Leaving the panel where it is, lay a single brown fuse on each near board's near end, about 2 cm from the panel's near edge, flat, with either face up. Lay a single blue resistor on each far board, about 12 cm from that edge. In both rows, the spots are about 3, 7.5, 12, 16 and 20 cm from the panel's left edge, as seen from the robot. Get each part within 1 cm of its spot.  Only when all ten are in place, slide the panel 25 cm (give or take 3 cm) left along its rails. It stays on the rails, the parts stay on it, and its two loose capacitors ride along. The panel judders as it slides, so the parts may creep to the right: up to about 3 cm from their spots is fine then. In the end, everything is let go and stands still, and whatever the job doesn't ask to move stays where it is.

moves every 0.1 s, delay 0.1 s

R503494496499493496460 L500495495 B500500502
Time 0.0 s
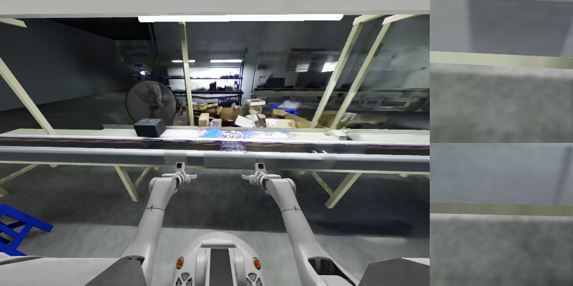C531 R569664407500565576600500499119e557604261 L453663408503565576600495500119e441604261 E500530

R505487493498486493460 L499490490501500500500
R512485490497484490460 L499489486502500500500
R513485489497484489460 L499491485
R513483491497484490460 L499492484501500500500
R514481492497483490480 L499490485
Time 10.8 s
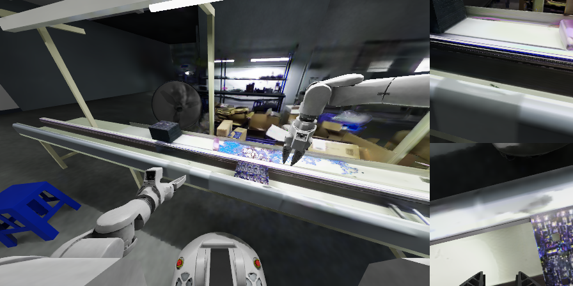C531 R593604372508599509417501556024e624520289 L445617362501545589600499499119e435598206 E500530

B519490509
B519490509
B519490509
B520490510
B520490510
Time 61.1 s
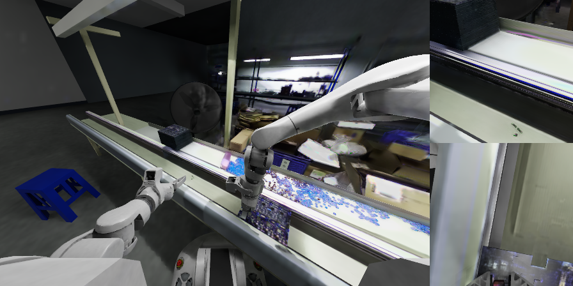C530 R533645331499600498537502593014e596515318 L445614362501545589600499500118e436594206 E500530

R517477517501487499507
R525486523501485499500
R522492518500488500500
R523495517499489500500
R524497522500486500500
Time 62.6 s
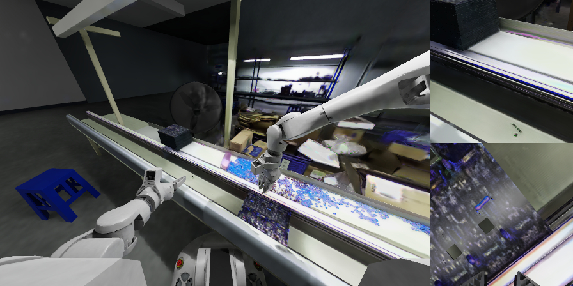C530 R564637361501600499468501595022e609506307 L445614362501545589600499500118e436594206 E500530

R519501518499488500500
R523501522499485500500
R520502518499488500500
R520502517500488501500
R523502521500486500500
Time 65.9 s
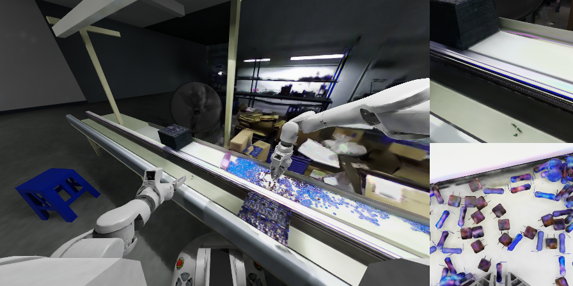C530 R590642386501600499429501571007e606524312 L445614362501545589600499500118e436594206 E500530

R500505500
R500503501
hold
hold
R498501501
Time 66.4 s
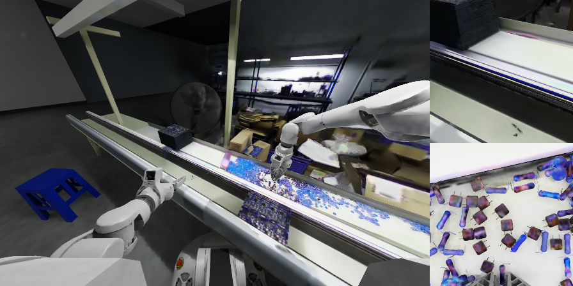C530 R590643386501600499430502571007e606525312 L445614362501545589600499500118e436594206 E500530

R498502501
R499502501
R500502500
hold
R499502500
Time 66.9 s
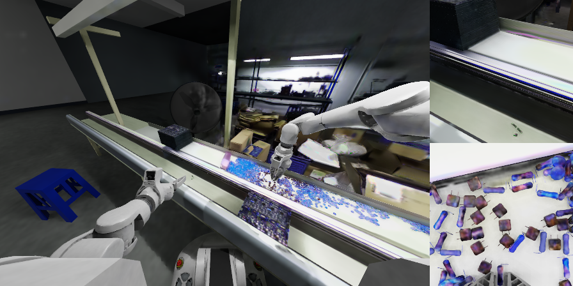C530 R590644386501600499430501571007e606525312 L445614362501545589600499500118e436594206 E500530

R499502500
R500502500
R500502500
R499502500500500500492
R500501500500500500492
hold
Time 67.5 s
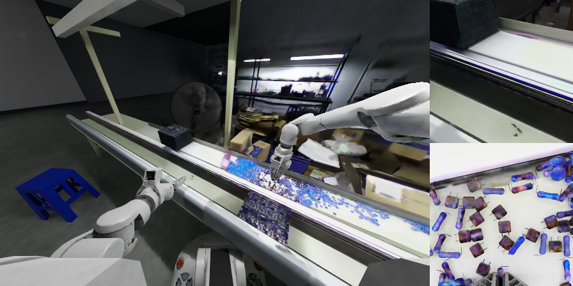C530 R590645386501600499430501571004e606525312 L445614362501545589600499500118e436594206 E500530

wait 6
R500496500
R500492500
R496484495500508500496
R493477492500516499496
R488480487501519499496
R484486483501519500496
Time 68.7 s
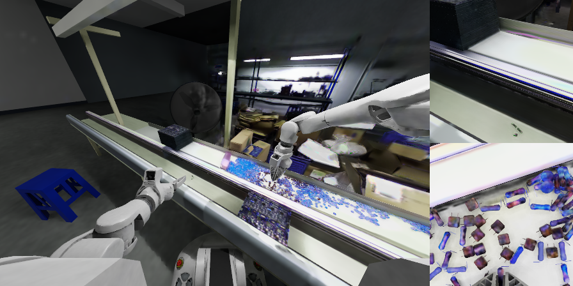C530 R587640382501600498440502580004e609520309 L445614362501545589600499500118e436594206 E500530

R482490479500520500496
R482493480501520500496
R482495479501520500496
R482496478500520499496
R482496478500520499496
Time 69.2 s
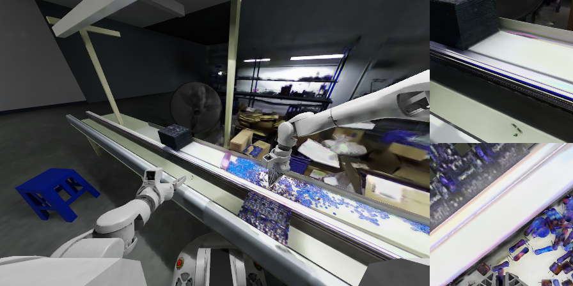C530 R578638371500600498472502596004e613513304 L445614362501545589600499500118e436594206 E500530

R481495479501519500496e505502495
R482496478501519500496e505506496
R483499474499520500496
R483501472499520499496
R483501474499519499496
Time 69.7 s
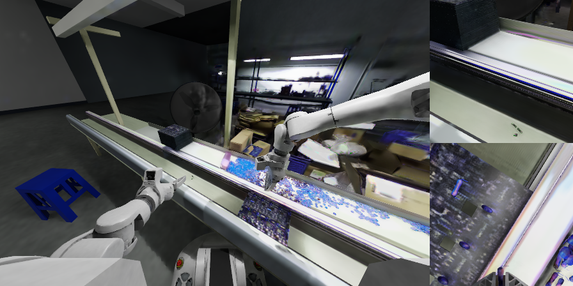C530 R568637360499600499507501600004e615514303 L445614362501545589600499500118e436594206 E500530

R484503472499519499496
R486505473499518499496
R494506479498511499496
R496509484498509499496
R492509487499511500496
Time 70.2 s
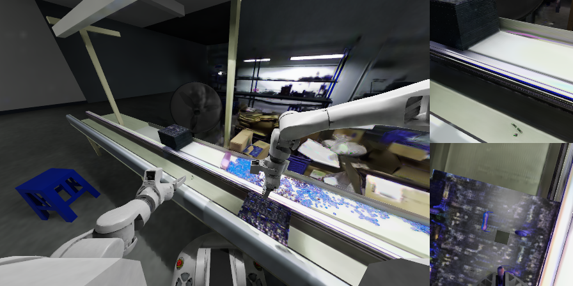C530 R560638350499600499534501594004e614520305 L445614362501545589600499500118e436594206 E500530

R494511487499510500496
R496509489499508500496e497496503
R498508494499504500496e496489504
R496502506
R497502506
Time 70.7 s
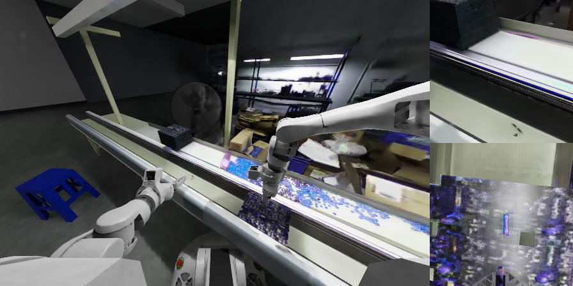C530 R558643344500600498546502589004e612522306 L445614362501545589600499500118e436594206 E500530

R498503502
R498504501e497494503
R499505500e496492504
R497501505
R497500505
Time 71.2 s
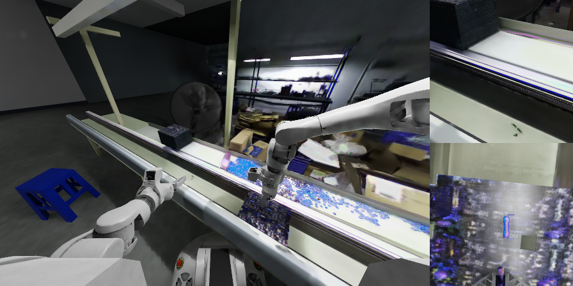C530 R558646344500600498546502589004e611520307 L445614362501545589600499500118e436594206 E500530

R498500503
R499499501
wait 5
R499499501500501500514
R499500500500501500506
hold
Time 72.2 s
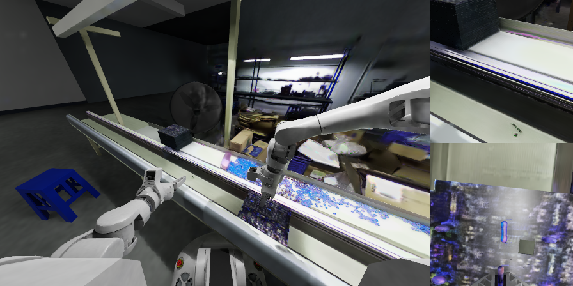C530 R558646345499600498547502588008e611520307 L445614362501545589600499500118e436594206 E500530

hold
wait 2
R500498501
R500496501
R502486503500503500514
R505476504500506500514
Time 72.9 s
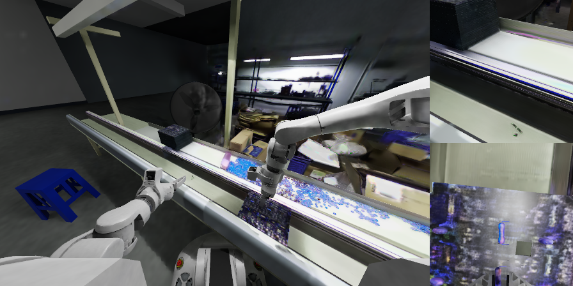C530 R557645345499600498547502588012e611519307 L445614362501545589600499500118e436594206 E500530

R515479517500511499509
R523485526500514499500e500487499
R521491521500511499500e499488499
R518494523501511500500
R520498526501513500500
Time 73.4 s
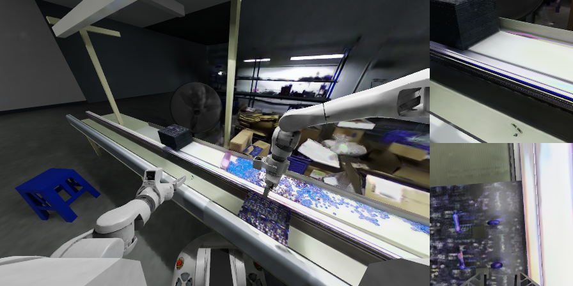C530 R565637353499600498563502578022e611515307 L445614362501545589600499500118e436594206 E500530

R520500521500512500500
R520502518499512500500
R523503521499513500500e494499506
R520503517499511500500e493498506
R518500522500511500500
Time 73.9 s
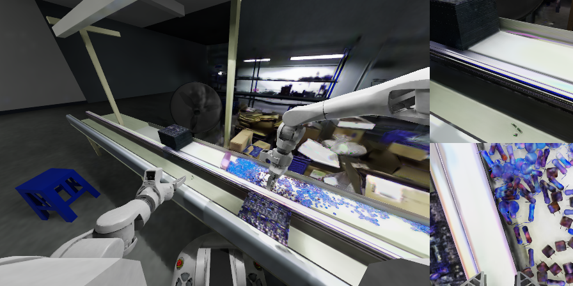C530 R575637365499600499578502562022e610515308 L445614362501545589600499500118e436594206 E500530

R521499526500513500500
R520502519499511499500
R517503514499510499500
R514503512499509500500
R514504511499508500500
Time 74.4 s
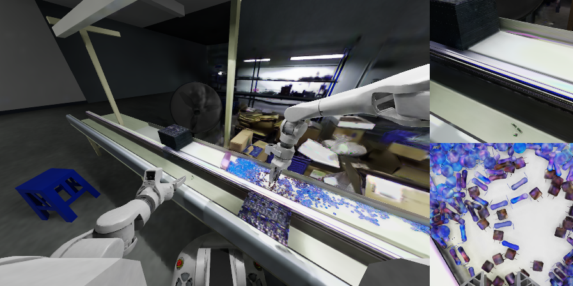C530 R584637376499600500589501546022e606517311 L445614362501545589600499500118e436594206 E500530

R510503508499507500500e490501508
R508503506499505500500e491499507
R506502508500503500500
R504504507500503500500
R504507502
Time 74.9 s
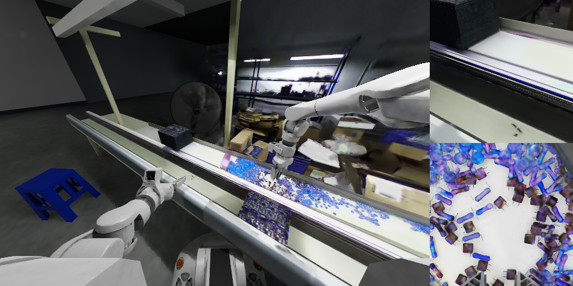C530 R589637381499600500593501537022e603518314 L445614362501545589600499500118e436594206 E500530

R502507500499502500500
R503507500
R503507500499502500500
R503506500e495499503
R502505499e496496502
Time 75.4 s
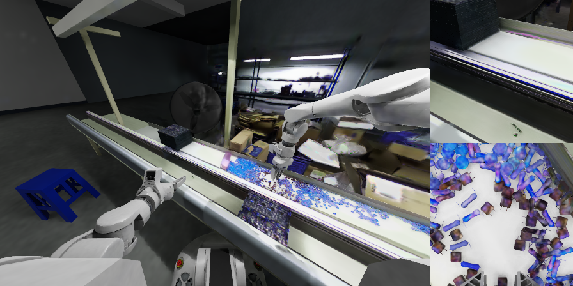C530 R590640382499600499594502534022e601520315 L445614362501545589600499500118e436594206 E500530

R499500502
R499498503
hold
hold
hold
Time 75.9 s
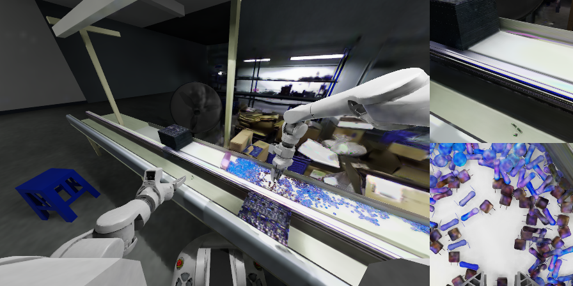C530 R590641382499600499594502534022e600520316 L445614362501545589600499500118e436594206 E500530

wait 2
R500503501500506500492
R501505501500510500492
R501506497499507500495
R501507495
R499507495
R499506496
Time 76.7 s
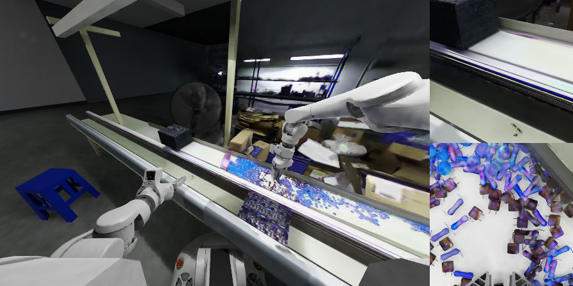C530 R591642383499600500597501525014e600521316 L445614362501545589600499500118e436594206 E500530

R499505497
R498504498
R498503499e498496502
R498503499e497495502
R498501502
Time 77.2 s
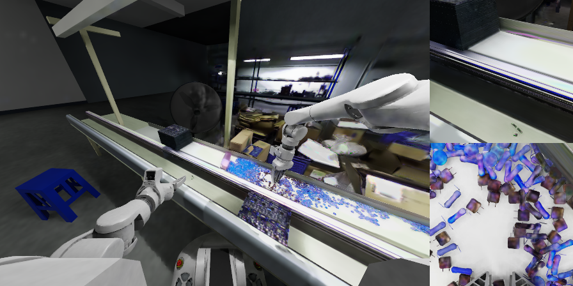C530 R591644382499600499597502524014e600522316 L445614362501545589600499500118e436594206 E500530

R498503502
R501505499
R501505498
R500504498500500500485
R500503498500500499485
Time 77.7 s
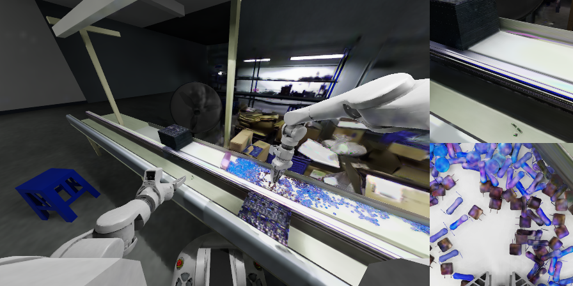C530 R590644383498600500597502525008e599521317 L445614362501545589600499500118e436594206 E500530

R500503497
R499502498
R499502498
R499502498
R499502498
R499502498
R499502498
R499502498
R499502498
R499502498
R499502498
R499502498
R499502498499500501514
R499502498499500501513
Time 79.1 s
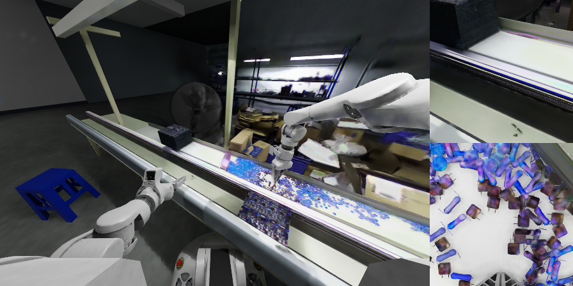C530 R590644383499600500597501525001e599521317 L445613362501545589600499500118e436594206 E500530

R501503497499500499511
R503503496
R500503497
R500502498
hold
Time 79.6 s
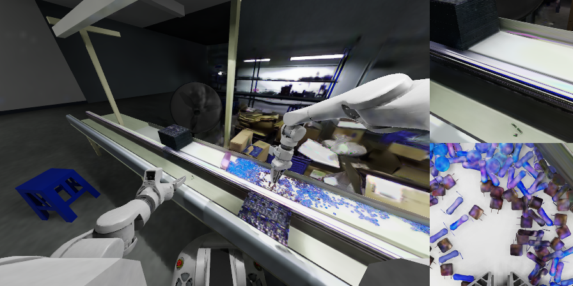C530 R590645383499600500597501525011e599521317 L445613362501545589600499500118e436594206 E500530

R501496499
R501492500
R500488501500500500513
R500487502501500501513
R500491502501500501507
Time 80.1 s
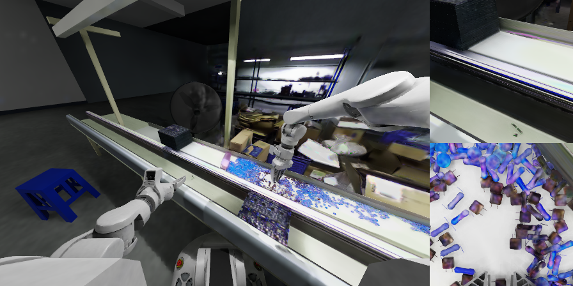C530 R590642382499600499597501525019e599520317 L445613362501545589600499500118e436594206 E500530

R500495503
R499498503
R500498502
R500498502
R500498503
R500499502
R500499502
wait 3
R500502501500499500492
R500504502500499500492
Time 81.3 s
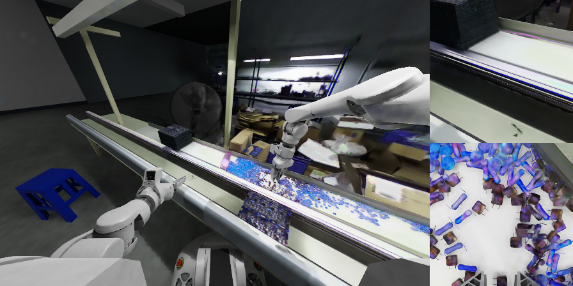C530 R590641382498600499597502525021e600519316 L445613362501545589600499500118e436594206 E500530

R500505501500499500495
R500508499
R500509498
R500507498
R500505498
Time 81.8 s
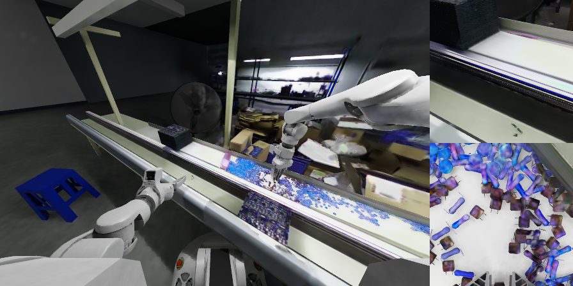C530 R590642383498600500597502526014e599520317 L445613362501545589600499500118e436594206 E500530

R500504498
R500504498
R500504498
R500505498e497498502
R500504499e497497502
R496500503
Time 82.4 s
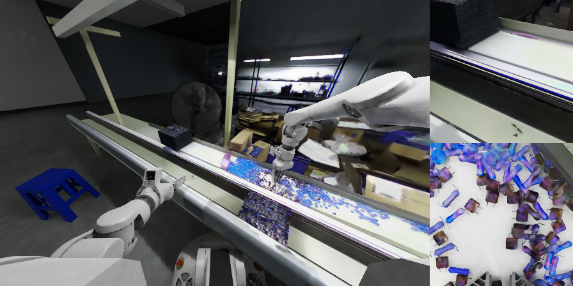C530 R591644382499600499597501526014e599520317 L445613362501545589600499500118e436594206 E500530

R496499503
R498500502
R498501501
R498501501
R498502500
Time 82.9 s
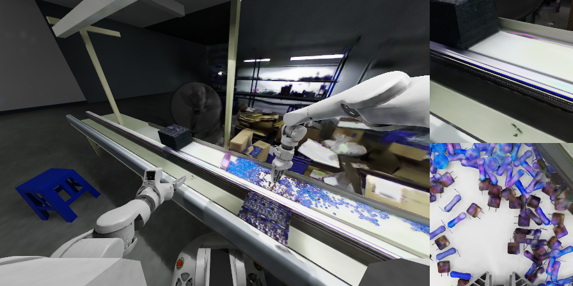C530 R591644383499600500596501526014e598520317 L445613362501545589600499500118e436594206 E500530

R498503500
R498503500
R498502499
R498502499
R498501499
R500500500
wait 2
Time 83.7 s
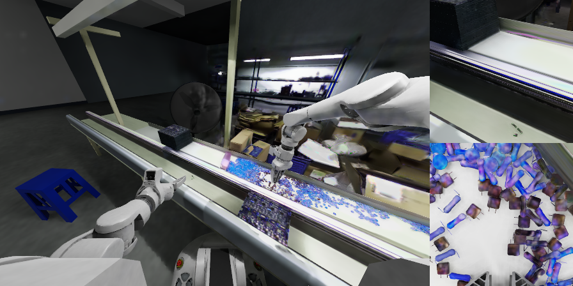C530 R591645383499600500597501526014e598520317 L445613362501545589600499500118e436594206 E500530

hold
R500500499
R499500499
hold
R499501500
R499501500500500499485
R499500500500500499485
R497500499500500500493
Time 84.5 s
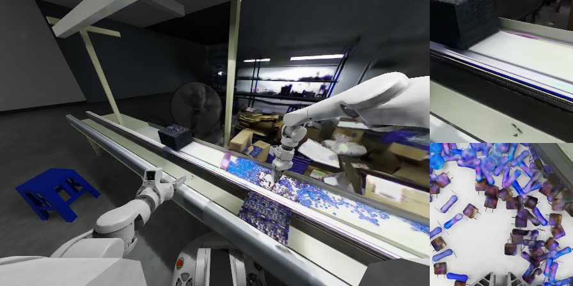C530 R591645383499600500597501526007e598520317 L445613362501545589600499500118e436594206 E500530

R497500499500500500493
R497500499500500500493
R497500499
R497500499
R498500499
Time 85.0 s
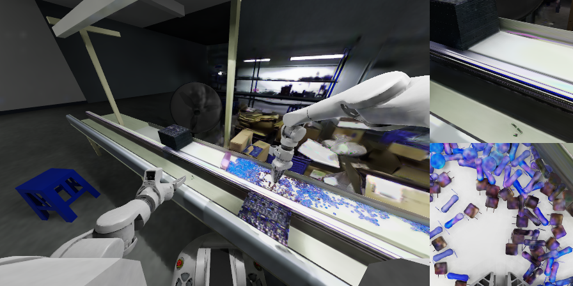C530 R591645383500600500596500526007e598519317 L445613362501545589600499500118e436594206 E500530

R497500499
R497500499
R498500499
R498500499
R497500499
R497496499
R498491499
R494483494500496501493
R490478489500491500493
R484482482500489500493
R479489479501488500493
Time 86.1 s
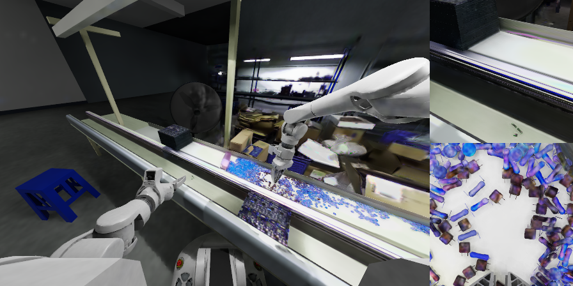C530 R587640378499600499594501534007e601514315 L445613362501545589600499500118e436594206 E500530

R480493478501489500493
R479495478501489500493
R479497476501488499493
R478498476501488500493
R478497476501488500493e508497493
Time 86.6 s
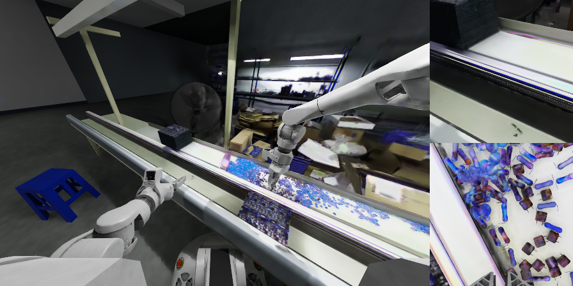C530 R576638365499600499585502553007e605506310 L445613362501545589600499500118e436594206 E500530

R478497476501488500493e507499494
R478498474500489500493
R479498474500488499493
R476498477501488500493
R476498477501488500493
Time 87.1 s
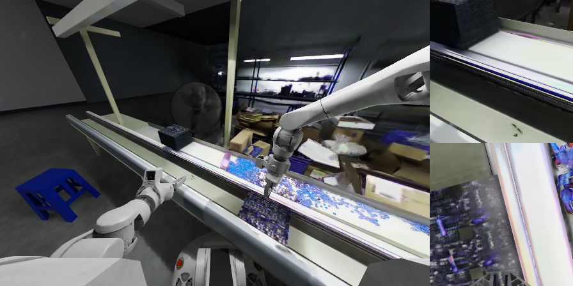C530 R565638351499600498573502569007e608504308 L445613362501545589600499500118e436594206 E500530

R477498477501488500493
R476498477501487500493
R476498477501487500493e497502503
R477499477501488500493e496503505
R480502471500488499493
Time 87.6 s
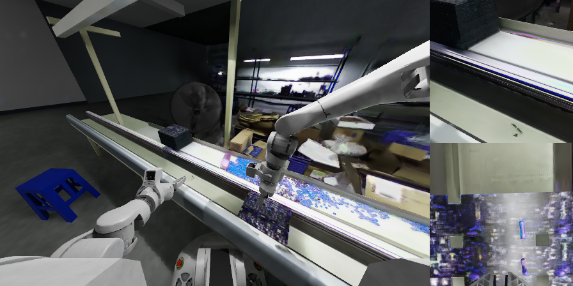C530 R553637339499600499556501583007e606503308 L445613362501545589600499500118e436594206 E500530

R480503473500488499493
R485502484500493500493
R489506488500495500493
R489509488500495500493
R489510487500495500493
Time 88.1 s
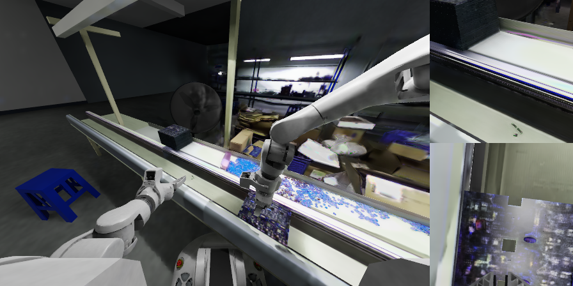C530 R545639329500600499544501590007e603503311 L445613362501545589600499500118e436594206 E500530

R491508490500496500493
R493506493500497500493
R496507497
R498507500
R500507502
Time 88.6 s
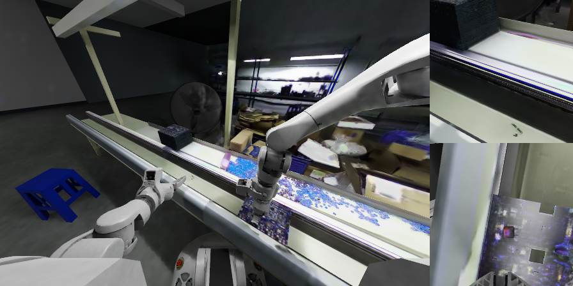C530 R542643325500600498539502592007e601505313 L445613362501545589600499500118e436594206 E500530

R500506503e501509502
R500506502
R501505501
R502504502
R502504503
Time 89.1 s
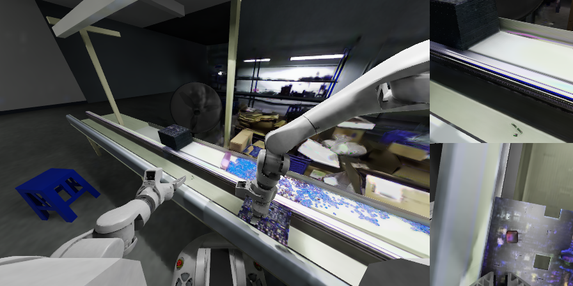C530 R542645325499600498539502592007e601508314 L445613362501545589600499500118e436594206 E500530

R502503502
R501502502
R501501502
R501501502
R501501503
R501501503
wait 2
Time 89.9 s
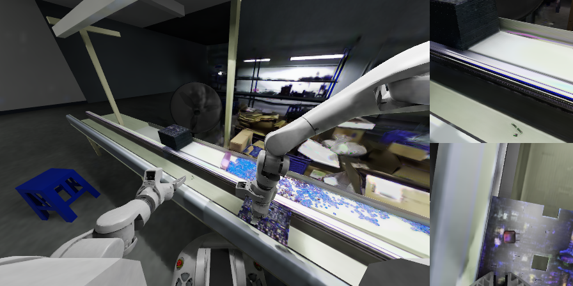C530 R542646325500600499539501592007e601509314 L445613362501545589600499500118e436594206 E500530

hold
hold
R500500500500500500514
R500500500500500500505
hold
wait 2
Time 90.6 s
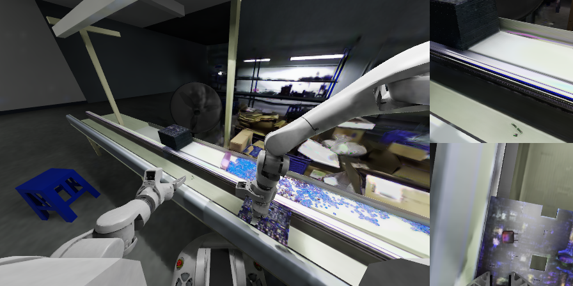C530 R542646325500600499539501592013e601508314 L445613362501545589600499500118e436594206 E500530

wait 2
R500498500
R500496500
R502485502500494500511
R505475505500489500511
R512477515500484499507
R519483521500482499500
R522490524500482500500e515496487
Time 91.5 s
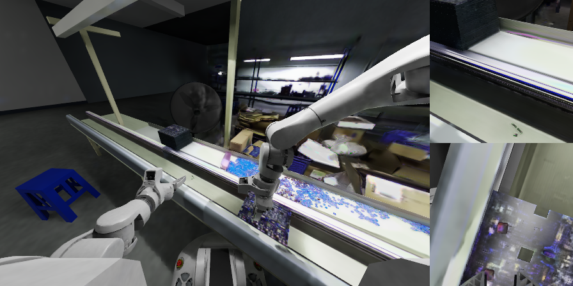C530 R545640329500600499521501598022e603504311 L445613362501545589600499500118e436594206 E500530

R524494524500481500500e515496487
R522496523500481500500
R519496525500482500500
R518496526500482501500
R519496527500481501500
